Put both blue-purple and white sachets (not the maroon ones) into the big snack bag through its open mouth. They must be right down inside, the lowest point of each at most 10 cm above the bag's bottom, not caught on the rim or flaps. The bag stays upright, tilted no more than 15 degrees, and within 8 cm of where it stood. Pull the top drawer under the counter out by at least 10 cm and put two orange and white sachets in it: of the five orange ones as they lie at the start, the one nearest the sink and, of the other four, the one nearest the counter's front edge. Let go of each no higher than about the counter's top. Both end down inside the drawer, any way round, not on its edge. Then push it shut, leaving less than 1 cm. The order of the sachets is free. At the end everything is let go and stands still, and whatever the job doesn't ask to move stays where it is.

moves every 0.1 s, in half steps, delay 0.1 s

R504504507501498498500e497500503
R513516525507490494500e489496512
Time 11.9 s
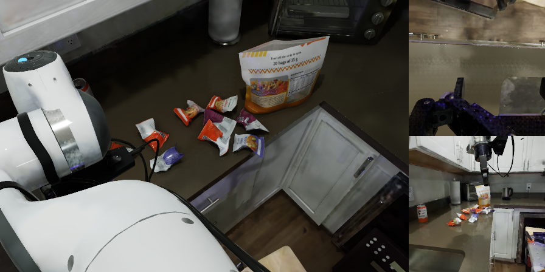C556 R440665314500598481427487433088e513575234

R530534554511476487500e478494525
R548556588519460478500e464490541
R562574617521444471500e450488560
R572586638521430465500e440488575
R573592650518416460500e433490587
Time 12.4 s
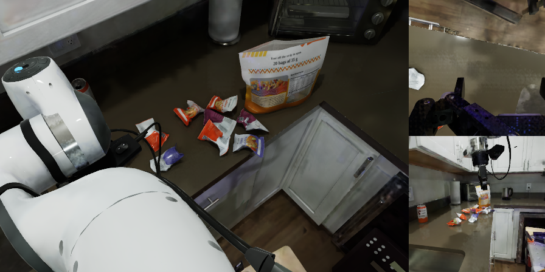C556 R447672325514599491440501420088e509574239

R570596653515406456500e430496597
R561598651508396454500e427502602
R548598642500392454500e430508605
R536598627493390454500e436514603
R521596610488394458500e441518600
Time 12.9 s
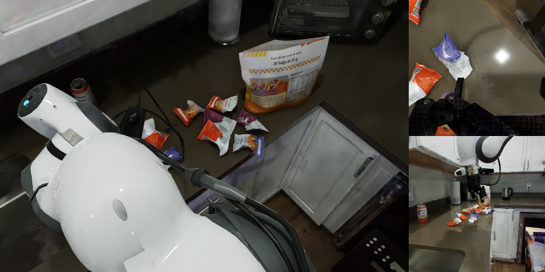C556 R460690351539591516499517402088e497574255

R508590593485402463500e449522591
R501580577484414467500e458522580
R497564561487430475500e468520565
R495542549489450482500e480516547
R493520535493470491500e489510528
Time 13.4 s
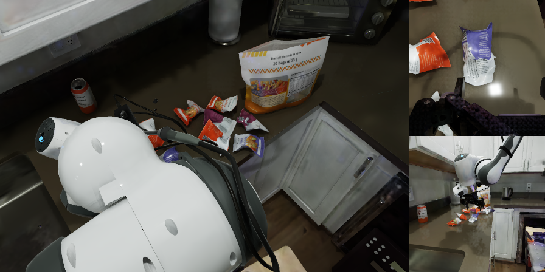C556 R462706363545583532554503416088e489577269

R494502529497484497500
R494494524499490498500
R495492520502492499500
R497492519502494499500
R497494518
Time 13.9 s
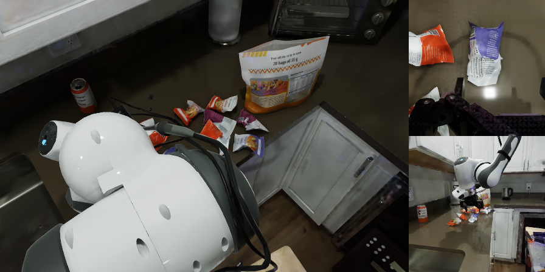C556 R461708365545583533561499420088e488578271

R498496515
R499498511
R500500506
hold
hold
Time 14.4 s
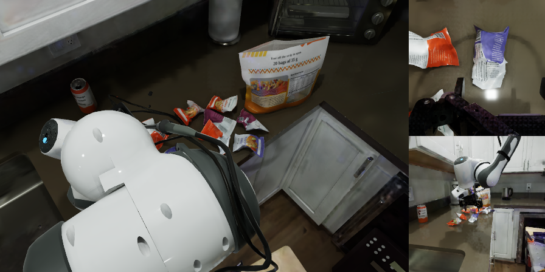C556 R461708367544583535562500422088e488578272

hold
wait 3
R505504503505502495486
R510510507509502489486
R523520516517506479487
R533528522524510468500
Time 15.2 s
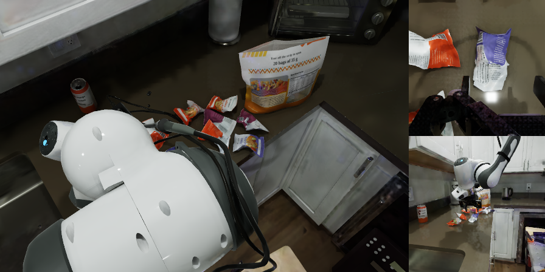C556 R462708368546581537563500423076e487579273

R535534528529512463500
R532538531531512462500
R525542528528512467500
R520542526524510475500
R516542520518508482500
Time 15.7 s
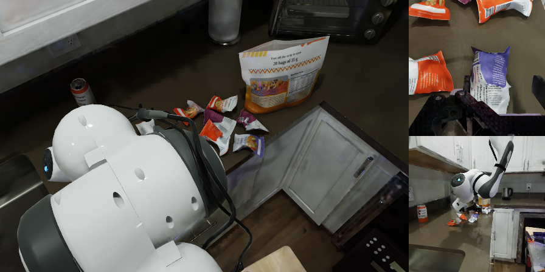C556 R469715372562564545560498420074e481584282

R513540517514506490500
R510534514510506493500
R509528510509506495500
R506518507507504496500
R504510505507504496500
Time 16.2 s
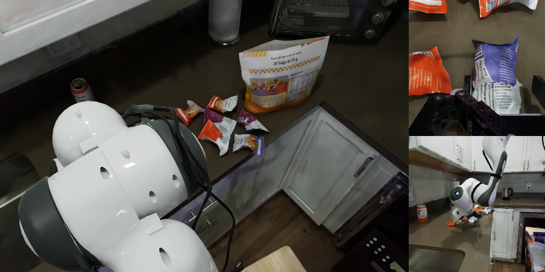C556 R471724375566560546559498419074e476589290

R501502504508504498460
R501496504508504498460
R502492501508502498460
R502490501508502498460
R504492499508502498460
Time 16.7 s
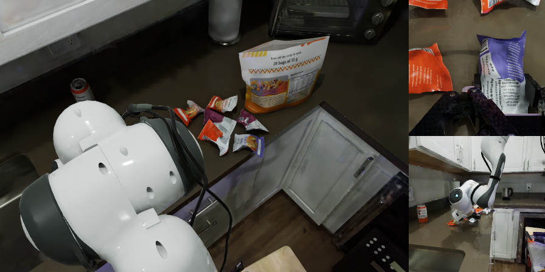C556 R470726375566560546559498419052e475591291

R504492499508502498460
R504492499505502496460
R503494497505502496460
R503494497
R503496497
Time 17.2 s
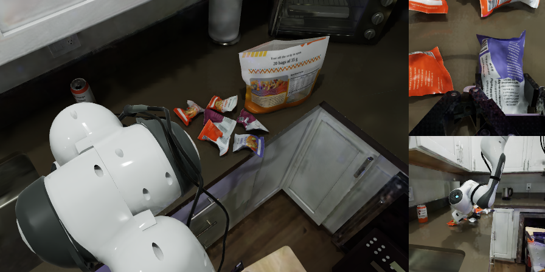C556 R470725375567557548558500419050e474591291

R504498499
hold
R504486499
R501474498
R499442498
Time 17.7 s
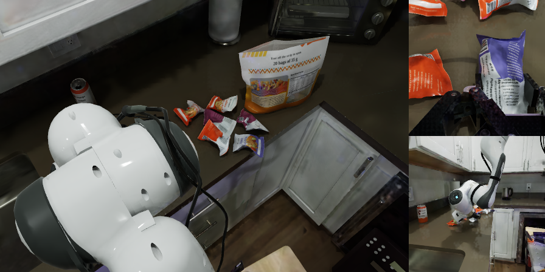C556 R471724375567556548558500418050e474590290

R499410498
R498404494
R500412485494500502490
R502440479492500502490
R503466474490502501490
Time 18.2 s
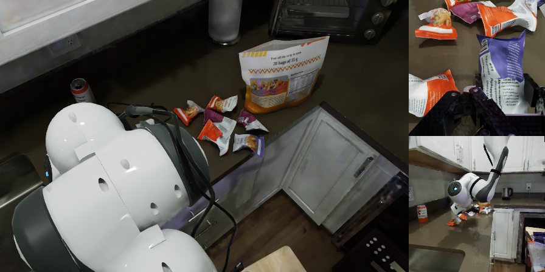C556 R470713378567555550558503419050e477587286

R503484474490502501490
R502494477490502501490
R500496479492502500490
R501494481492502500490
R499492484494500502490
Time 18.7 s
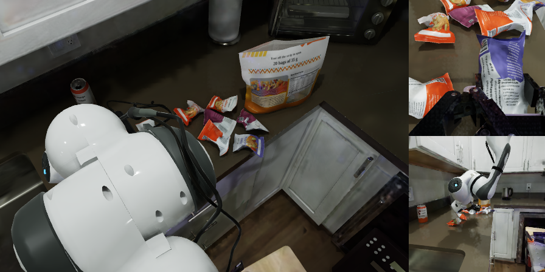C556 R471711377567556549558502418050e478585283

R501492489
R503494495
R504498499
hold
R501504502
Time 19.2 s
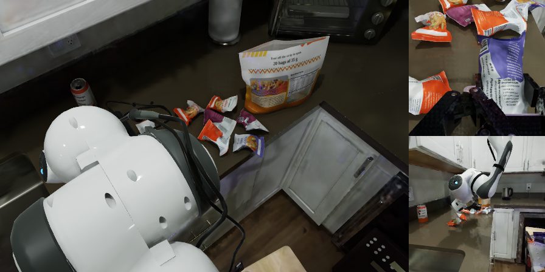C556 R471709375567557548558500419050e479584281

R499506502
R497504503
R497504503
R497504503
R497504503
R497504503
R497504503
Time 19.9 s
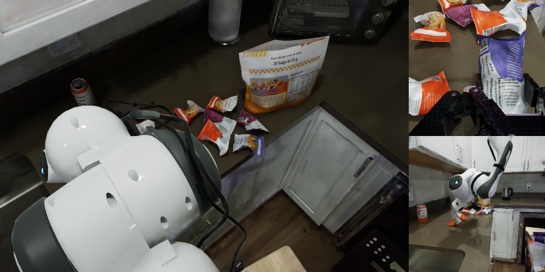C556 R471709375567557548558500418050e480583281

R499504502
R499502502
R509494510502506506490
R519484517503510512490
R537466529507520525490
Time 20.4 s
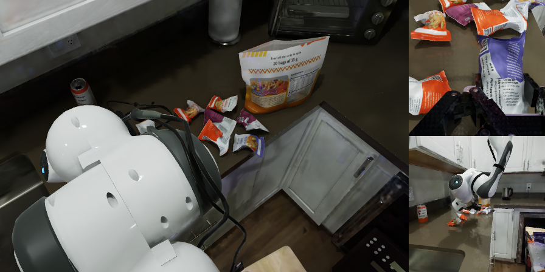C556 R471709375567558547557501418050e480583281

R553446539510528535490
R563430547511534540490
R567422547514534542490
R565424546513534544490
R562428543513532544490
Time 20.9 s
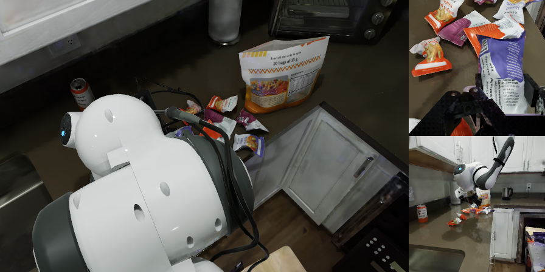C556 R481701383561569539540516410050e488580278

R561430541512532542490
R559432541512532542490
R559432541512532542490
R558434544512532542490
R560434543511532540490
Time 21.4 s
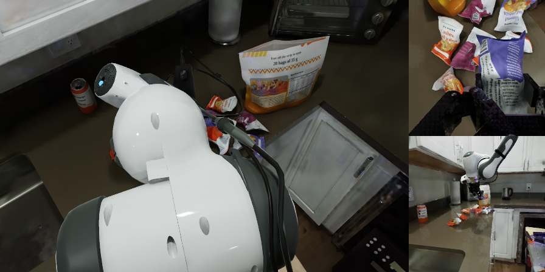C556 R494689391547582533512531406050e496577272

R561436545511532540490
R559436546509532541490
R559436546510532543490
R557436546509532541490
R557438548511532540490
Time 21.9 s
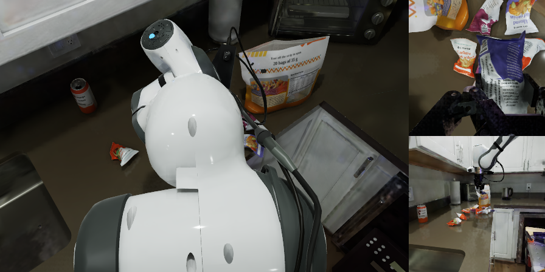C556 R506677399530590531482538409050e500576269

R557438548509532541490
R555440549509530541490
R556440551509530541490
R556442553509530541490
R556446553508530542490
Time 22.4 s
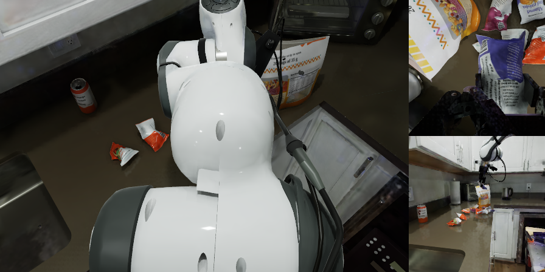C556 R518664407511593536453537420050e503576269

R555450555505530540490
R555452555503530541490
R554452558503530541490
R552456560507530540490
R552460560511530538490
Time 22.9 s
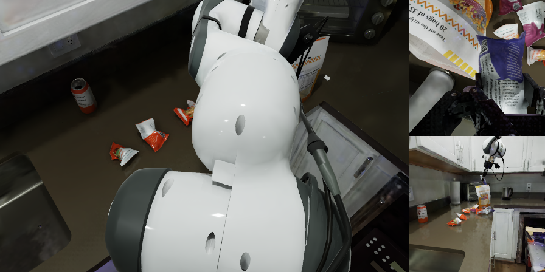C556 R530652415495590543428526436050e506577272

R550468561514530535490
R550474559516530533490
R550478561519530530490
R548484561522530525490
R535494550518522518490
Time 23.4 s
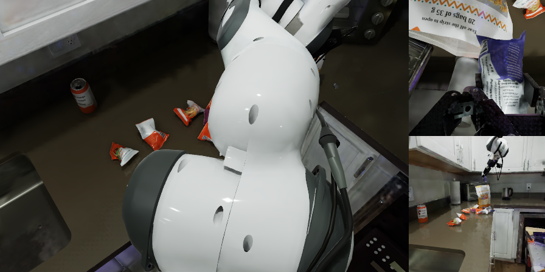C556 R542644424486581557411515457050e508578277

R527498544516518514490
R522500542513516511490
R519498538513514511490
R514500535511512509490
R511502532510510507490
